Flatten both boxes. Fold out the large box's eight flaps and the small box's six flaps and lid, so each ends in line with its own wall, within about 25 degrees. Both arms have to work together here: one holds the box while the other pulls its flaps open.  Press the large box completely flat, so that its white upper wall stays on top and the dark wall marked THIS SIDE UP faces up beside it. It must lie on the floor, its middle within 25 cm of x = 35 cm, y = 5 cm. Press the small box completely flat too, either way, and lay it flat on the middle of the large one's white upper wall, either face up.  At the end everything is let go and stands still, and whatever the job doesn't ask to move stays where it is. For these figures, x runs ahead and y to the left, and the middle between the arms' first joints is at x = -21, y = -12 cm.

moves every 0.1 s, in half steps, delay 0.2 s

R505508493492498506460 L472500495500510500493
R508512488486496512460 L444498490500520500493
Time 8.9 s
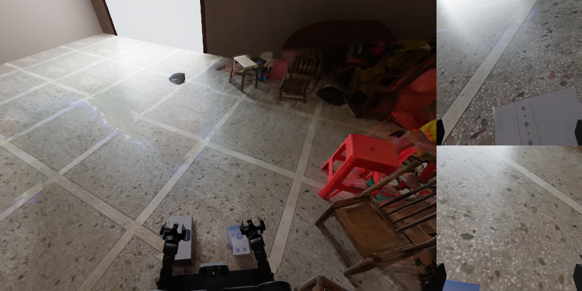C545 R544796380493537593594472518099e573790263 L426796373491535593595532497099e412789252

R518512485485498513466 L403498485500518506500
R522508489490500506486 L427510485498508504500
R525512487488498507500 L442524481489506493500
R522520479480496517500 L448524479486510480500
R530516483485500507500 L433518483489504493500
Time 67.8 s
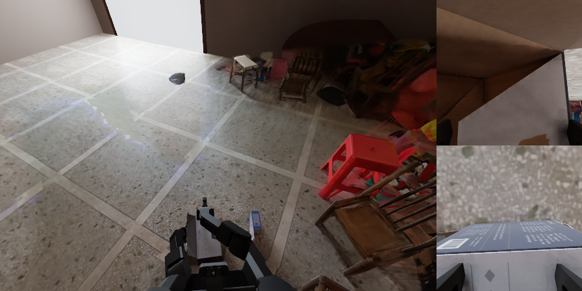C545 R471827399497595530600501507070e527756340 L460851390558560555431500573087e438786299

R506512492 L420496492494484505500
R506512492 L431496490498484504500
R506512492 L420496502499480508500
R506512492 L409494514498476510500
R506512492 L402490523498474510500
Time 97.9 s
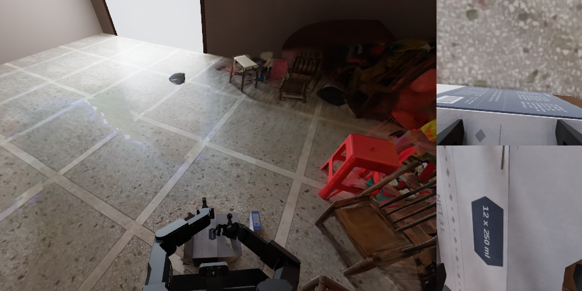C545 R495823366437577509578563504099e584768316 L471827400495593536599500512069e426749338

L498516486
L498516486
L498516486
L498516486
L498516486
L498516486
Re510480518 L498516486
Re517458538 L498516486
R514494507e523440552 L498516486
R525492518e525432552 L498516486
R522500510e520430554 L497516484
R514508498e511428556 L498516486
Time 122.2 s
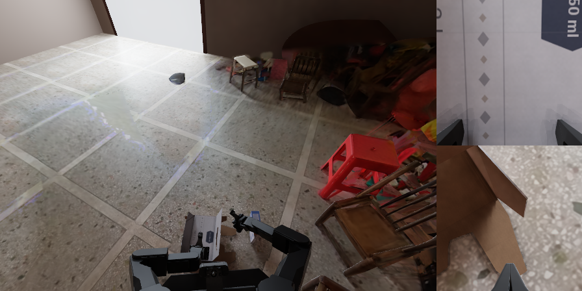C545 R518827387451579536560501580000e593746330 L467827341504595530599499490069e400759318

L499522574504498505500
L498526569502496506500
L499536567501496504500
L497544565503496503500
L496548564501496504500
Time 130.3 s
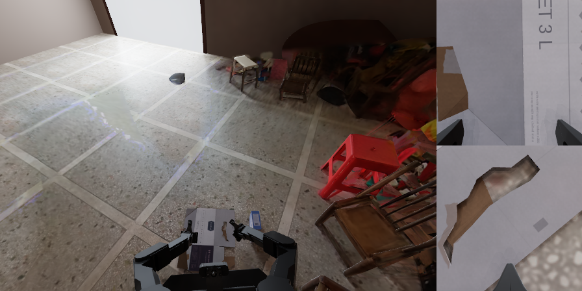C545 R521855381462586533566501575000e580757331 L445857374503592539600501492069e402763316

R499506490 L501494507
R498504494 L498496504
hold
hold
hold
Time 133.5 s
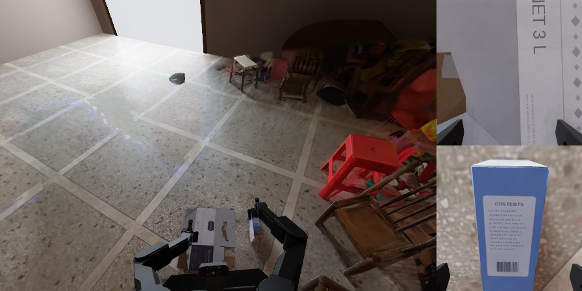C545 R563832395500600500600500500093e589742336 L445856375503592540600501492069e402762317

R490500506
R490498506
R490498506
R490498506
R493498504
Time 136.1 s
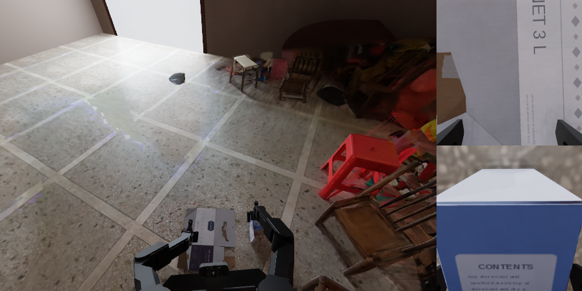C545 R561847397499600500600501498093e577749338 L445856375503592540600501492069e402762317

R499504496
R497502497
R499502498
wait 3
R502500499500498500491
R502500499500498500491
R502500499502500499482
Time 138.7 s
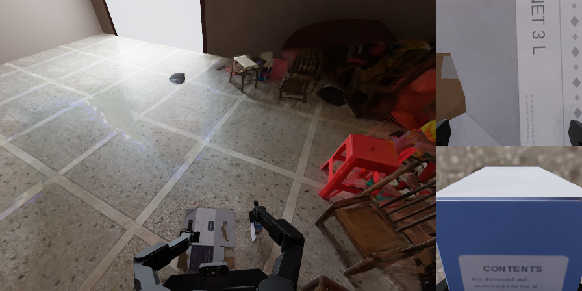C545 R559836394503600506600497504062e589744335 L445856375503592540600500491089e402762317

R475420511526480494490
R458426509529474491490
R444440502528470492490
R447448503530472493490
R454456502531474490490
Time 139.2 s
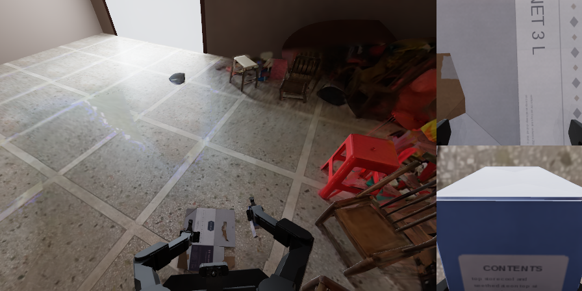C545 R553820396508596528597486521062e595739333 L445856375503592540600500491089e402762317

R455464499528474490490
R452466502529474491490
R450464503529474491490
R454468502525478492490 L497470500506508498500
R457472502522482495490 L496440501512516493500
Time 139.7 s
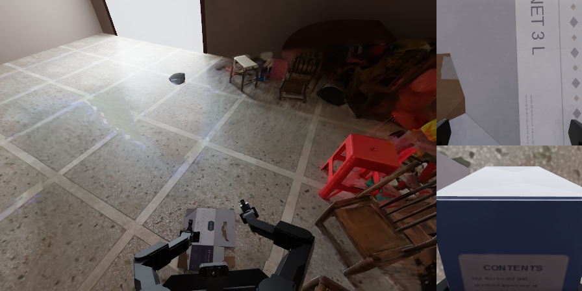C545 R543813396509584554588468536062e595739334 L445856376503592540600500491089e400761316

R457474505522482495490 L494422502517520489500
R451474504522480495490 L503420500517520489500
R447474503520480496490 L513420494515522487500
R449472504520480496490 L516420494517522486500
R451472504522482495490 L507420496517520489500
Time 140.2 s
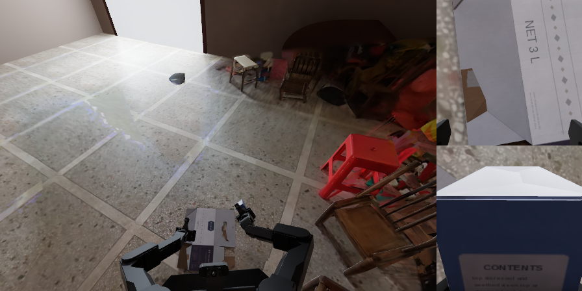C545 R537809396505572569579455541062e593739335 L442840376516586549597495476089e388754312

R451472504522482495490 L505420496517520489500
R450474503519480495490 L507420499517520489500
R451472504520480496490 L506420500517520489500
R450468506523480496490 L507418502518520487500
R453472503520482496490e474492522 L505424503517518489500
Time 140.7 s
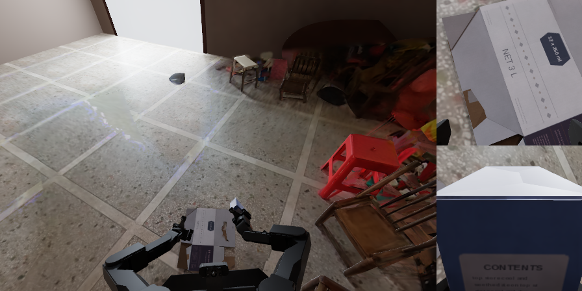C545 R529805396499559581569442543062e589740337 L442821375533576555591491459089e377744307

R449474501520480493490e471490522 L510426502517520489500
R447468505525478492490 L517422504518522487500
R456476503519484495490 L512434505517516489500
R459476504520482493490 L514434507518518490500
R455470509525480492490 L523432502519524489500
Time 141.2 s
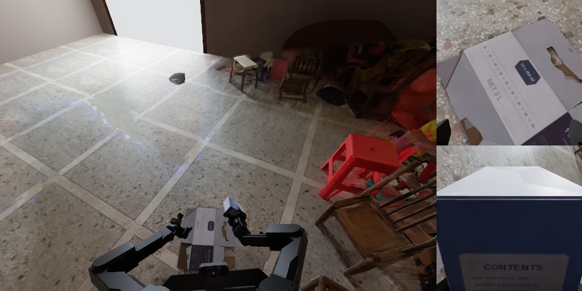C545 R519801395489545589558431543062e585739340 L443804376550564559581489443089e370735304

R465474511520486496490 L518444506516516491500
R461474509522484495490 L518444509516516491500
R457470508528480490490 L529436504520524486500
R465478508518486493490 L516450510515514490500
R462476508519484495490 L510450515515512493500
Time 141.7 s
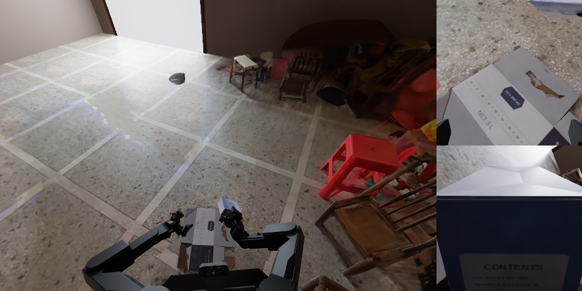C545 R511796395477529593546419537062e581740342 L450789376568549555566491426089e367730303

R458468509528480492490 L519446507518520490500
R465476508519486495490 L511456517515512493500
R467478507516486494490e493506501 L504462520513508494500
R470474507519486495490e497508497 L512466511512514493500
R479478512516492500490 L512466514510512494500
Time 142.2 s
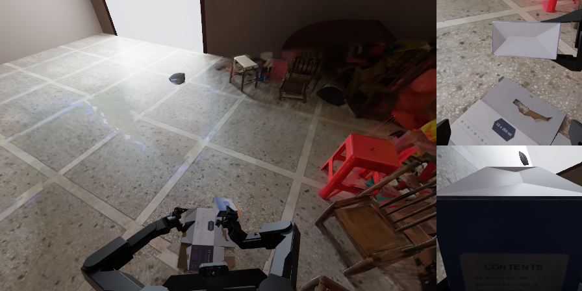C545 R503792394464517592534411530062e577740344 L454777377579536550555496416089e367727304

R481494503513492497490 L510470518512508495500
R480496498509494498490 L510482512507504496500
R476496497506492498490 L508494506
R476494497509490498490e496510498 L505498506
R476488499512490498490e496510498 L505498503
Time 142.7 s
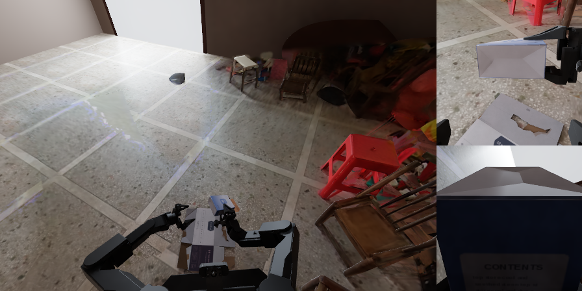C545 R500789396459508591531408522062e576740344 L455771378583530547549500413089e367725305

R481490503510494499490 L504498505
R479492502509492498490 L504498505
R474490501509492498490 L505500506
R479488500509494498490 L504500505
R484494500506496500490 L504500502
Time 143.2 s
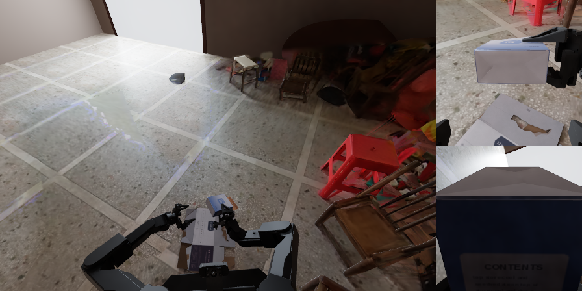C545 R496787395453503588527405517062e576741344 L455771379583530547549500413089e367725305

R490496501e497506497
R490496501
R490494501
R492496499
R492498499
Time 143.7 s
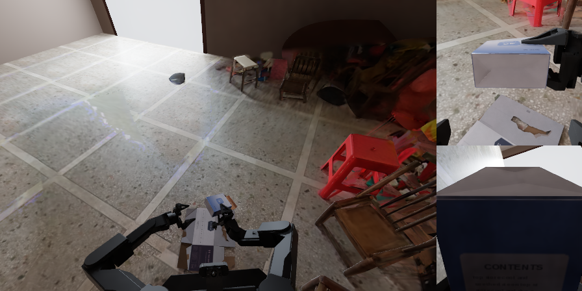C545 R496787396452501588526405516062e575741344 L456771379583530547549500413089e367726305

R494498500
hold
hold
hold
hold
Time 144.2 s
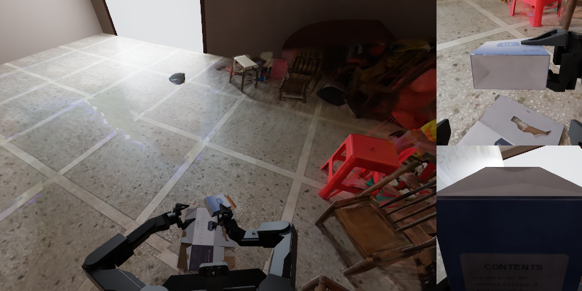C545 R495787395452501588527405515062e575741344 L456771379583530547549500413089e369727307

hold
L524508513
L550516528500502497500
L571522532499506496500
L544516521
L533516524
L536520530501500502500
L553522531
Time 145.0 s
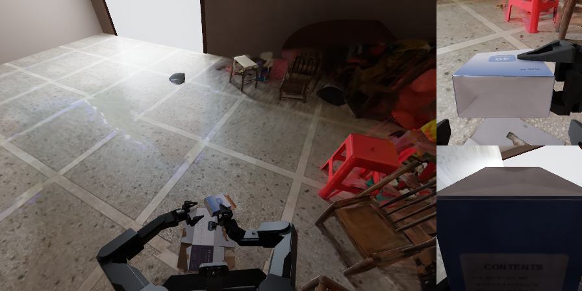C545 R495787395452501588527405515062e575741344 L467774385585528546548499412089e376732315

L549514521
L527512519
L517510517
L516512516
L523508509
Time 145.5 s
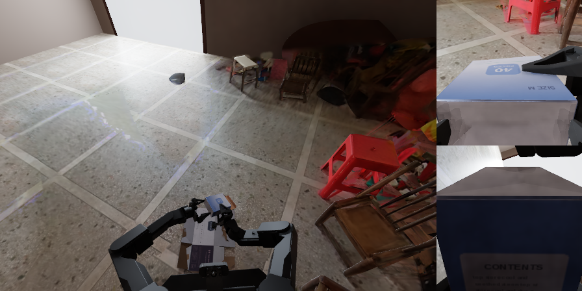C545 R495787395452501588527405515062e575741344 L477777391585527546548498412089e384735321

L518506509
R497498497 L511504504
R496498495 L513504502
R495498494 L517504504
R493496495 L521506506
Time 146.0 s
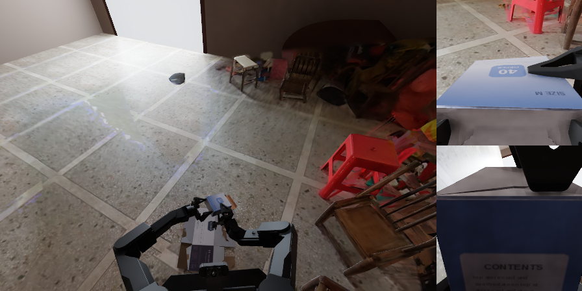C545 R496787396453501588526405515062e575741344 L480778393585527546548498412089e387736324

R492496494 L524506506
R491496492 L523504502
R488494489 L517502499
R484494487 L515502496
R484494487498494501490 L515502496
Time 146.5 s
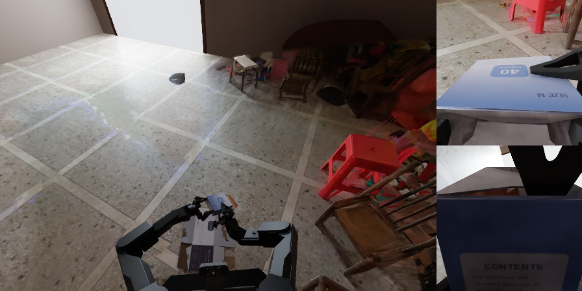C545 R497788397454501589525404514062e575741344 L482779395584527546548499412089e388737325

R484494487500494503490 L515502496
R485492489500494503490 L515500496
R485494489 L515500496
R485492489 L515500496
R485492489 L515500496
R485492489 L515500496
R485492489 L515500496
R485492489 L515500496
R485492489 L515500496
R485492489 L515500496
R485492489 L515500496500504500495
R485492489 L515500496500504500495
R487492488 L515500496500504500493
R488492489 L513500497500504500493
R489494491 L512498498502502499493
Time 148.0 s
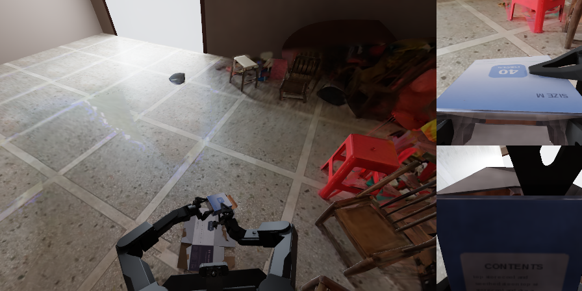C545 R496787397453501588525404515062e575741344 L482780395585528545548498412083e388737325

R495496497 L506496500502500499493
R495496497 L504496499500500500493
R495496497 L504496499500502500493
R495498497 L504496499502502499495
R495498497 L503494500502500499495
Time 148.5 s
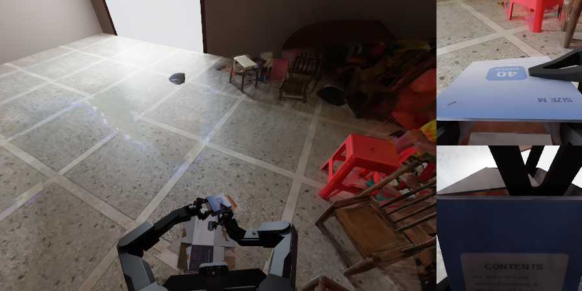C545 R496787396453501588526405515062e575741344 L483780394585528545547499412075e389737325

R495498497 L503496500502500499506
R495498497 L503496497
R495498497 L503498497
R495498497
R495498497
R496498495
R496498495
R496498495
R496498495
R495498497
R496500495
R496500495
R496498495
R495498497 L495498494
R496498495 L487496490
R496498495 L477494488
R497500497 L471494485
L466500482
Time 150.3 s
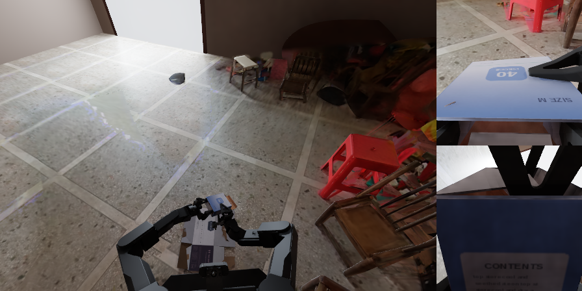C545 R495787396452501588526405515062e575741344 L482780394585528545547499412075e388737325

R505504506 L459508480
R511506509 L456516482
R516508510500506497490 L457522484
R517506511500506497490 L462528485
R512502508 L470528486495498504506
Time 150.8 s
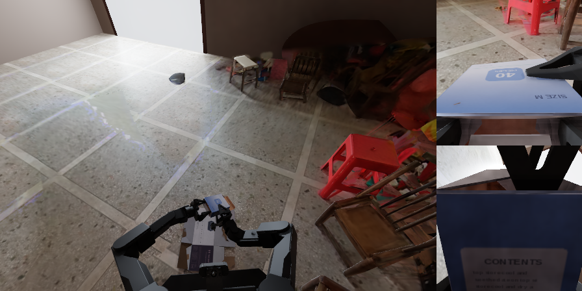C545 R493786394451501587527405516062e574742344 L478778391586525544546500411071e385736323

R510502505 L473528486495498504500
R507502505 L471530488
R507500505 L468536487
R507500505 L469540485495498504500
R507500505 L469542485494498505500
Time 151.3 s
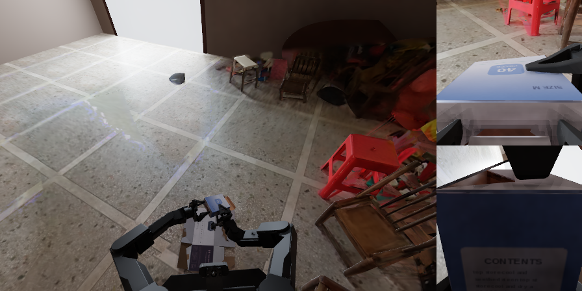C545 R493787394451501587526405516062e574742344 L477779391586524544546500411071e384736322

R504498505 L470540486494498505500
R504498505 L470538486494498505500
R504498505 L471538488492496506500
R503498503 L471538488492496506500
L473536486494498505500
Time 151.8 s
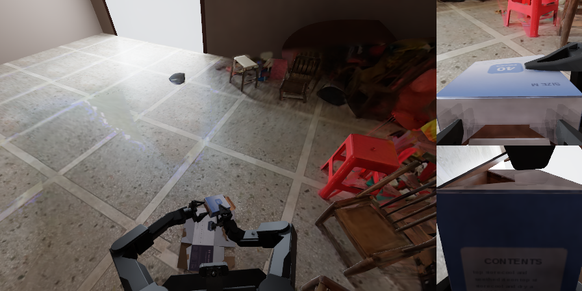C545 R494787395451501587526405516062e574742344 L476779390587523544545500411070e383736321

L473536486494498505500
R501496502 L478532490494496505506
R500494500 L489524493495498504500
R496494498 L499510496
R492498496 L504494499502502499506
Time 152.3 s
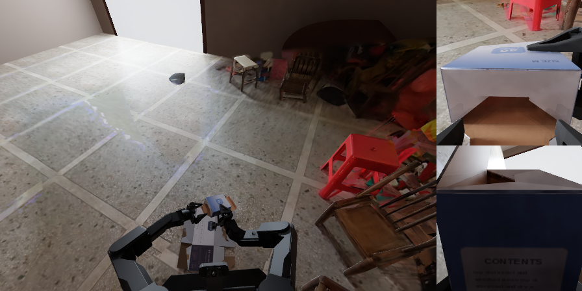C545 R495788396452501588526405515062e574742344 L472785389585528545547499412066e382736319

R492500494 L504486505
R493500495 L504486505
R495502497 L505488503502500499493
L503490503502500499495
L501492502502500499493
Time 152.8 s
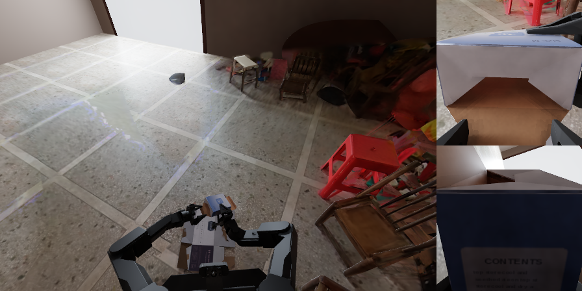C545 R495787395452501588527405515062e575742344 L472786388585528545547499412059e382737319

L500494503502500499494
L501494502
hold
hold
hold
